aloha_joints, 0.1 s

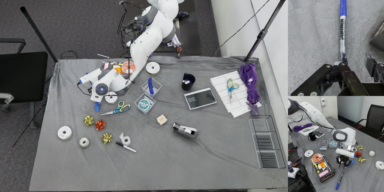R joints 0 69 -48 -80 15 116 -72, 459 -463 54, -53 -27 -80, -50 87 3, 36. Camera 1221 -157 1392, -45 1 -89, 1 100 0
[-0.004, 1.202, -0.831, -1.400, 0.261, 2.031, -1.256, 0.41]

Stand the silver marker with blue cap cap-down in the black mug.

[-0.023, 1.277, -0.854, -1.296, 0.240, 1.988, -1.217, 0.41]
